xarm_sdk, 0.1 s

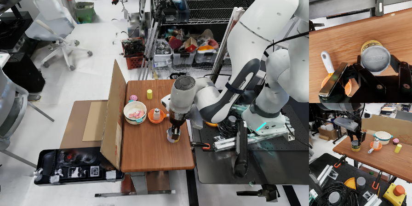R 449 117 59, 2 0 -100, 9 100 0, 65. Camera 527 554 824, 3 -63 -78, -100 -5 0
arm.set_servo_cartesian([448.7, 117.3, 58.8, -180.0, 1.1, 174.6])
arm.set_gripper_position(628)

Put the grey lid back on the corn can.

arm.set_servo_cartesian([452.9, 117.4, 56.9, -179.8, 0.6, 174.7])
arm.set_gripper_position(241)
